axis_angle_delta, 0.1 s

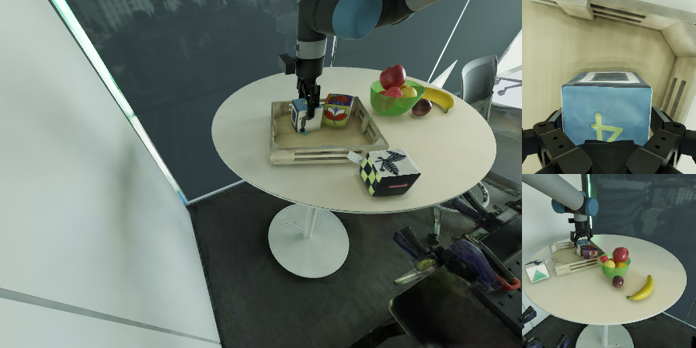R 700 154 62, 0 0 -100, 96 -29 0, 85. Camera 218 511 379, 66 -24 -72, -42 -90 -9

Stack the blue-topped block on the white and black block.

position: -0.2 0.2 -0.4; gripper: 4.5
